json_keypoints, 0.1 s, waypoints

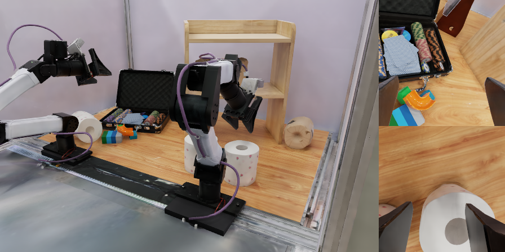R 233 -316 168, 62 -25 -75, -28 -96 8, 58. L 190 271 280, 99 -10 -14, -3 -89 46, 91. Camera -668 -616 553, 80 45 -38, 49 -87 0
{"right": {"points": [159.1, -286.9, 257.4, 244.0, -279.0, 164.3, 222.1, -353.8, 170.9]}, "left": {"points": [71.5, 283.1, 296.7, 188.1, 221.4, 305.5, 191.4, 319.8, 255.1]}}

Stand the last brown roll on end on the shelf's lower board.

{"right": {"points": [218.6, -331.7, 238.8, 303.4, -301.1, 148.3, 308.7, -386.9, 166.9]}, "left": {"points": [71.5, 283.1, 296.9, 188.0, 221.5, 305.8, 191.4, 319.9, 255.5]}}
